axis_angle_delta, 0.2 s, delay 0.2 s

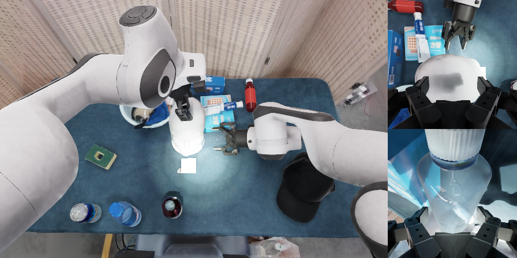R 557 -104 40, 17 82 -55, -83 -18 -52, 73. L 561 6 302, 2 -26 -97, -100 -6 0, 75. Camera 237 -16 865, 40 1 -92, 4 -100 1

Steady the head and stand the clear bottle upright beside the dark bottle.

right position: -0.2 0.0 0.1; rotation: -0.85 0.10 0.52 0.2; gripper: 7.3
left position: 0.0 0.0 0.0; gripper: 7.5
